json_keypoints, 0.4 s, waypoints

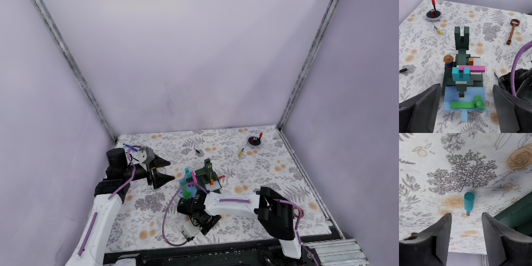R 186 -19 40, 10 -14 -98, 81 59 0, 40. L 288 149 289, 27 -95 -13, -96 -27 1, 66. Camera -95 53 879, 70 -5 -72, -9 -100 -2
{"right": {"points": [173.4, -2.6, 157.7, 161.9, -36.7, 39.4, 210.1, -1.5, 39.6]}, "left": {"points": [255.5, 263.7, 305.1, 246.2, 137.5, 289.3, 329.4, 161.1, 288.6]}}

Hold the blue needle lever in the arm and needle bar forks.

{"right": {"points": [178.8, -4.0, 137.4, 167.8, -37.6, 19.0, 215.7, -3.2, 19.4]}, "left": {"points": [255.8, 263.7, 304.9, 246.1, 137.4, 289.2, 330.1, 161.2, 288.4]}}
